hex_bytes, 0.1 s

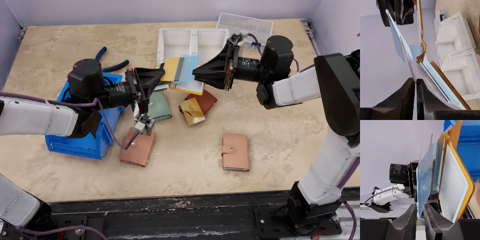R 45 501 450, -98 0 20, 0 100 -2, 8. L -51 518 456, 93 14 35, -15 99 0, 1. Camera 702, 0 85 53, 100 0 0

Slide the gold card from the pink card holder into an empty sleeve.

800800800800800800F1B8107F981580A7F97F2FE6
